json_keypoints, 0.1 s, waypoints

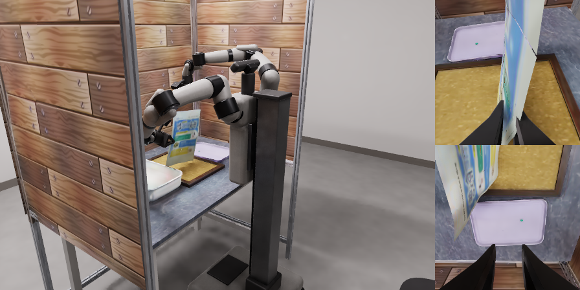R 451 -54 363, 0 0 -100, 100 6 0, 25. L 390 132 192, 0 -91 -42, -100 4 -8, 9. Base. Camera -769 1193 739, 59 -73 -34, -78 -63 0
{"right": {"points": [450.9, -54.1, 482.6, 429.0, -55.8, 362.5, 473.9, -52.9, 362.7]}, "left": {"points": [390.5, 240.6, 242.2, 375.6, 132.4, 190.4, 404.3, 131.1, 192.8]}, "base": [0.0, 0.0, 0.000]}

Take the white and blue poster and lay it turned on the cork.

{"right": {"points": [470.4, -89.6, 464.2, 446.6, -91.2, 344.3, 492.7, -89.3, 344.0]}, "left": {"points": [397.9, 236.4, 266.3, 384.5, 132.4, 207.0, 404.1, 130.2, 209.9]}, "base": [-0.4, -0.5, 0.000]}
